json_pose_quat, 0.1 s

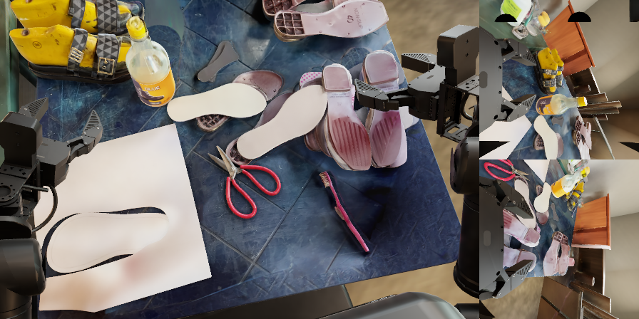R 481 -343 166, 78 21 -59, 25 -97 -2, 108. L 568 241 157, 85 -24 -47, -41 -86 -30, 80. Camera 156 25 807, 32 -9 -94, -28 -96 0
{"right": {"position": [0.481, -0.343, 0.166], "rotation": [0.066, -0.886, -0.106, -0.446], "gripper": 0.108}, "left": {"position": [0.568, 0.241, 0.157], "rotation": [0.017, -0.816, 0.265, -0.513], "gripper": 0.080}}

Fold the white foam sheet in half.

{"left": {"position": [0.563, 0.241, 0.155], "rotation": [0.035, -0.815, 0.336, -0.471]}}
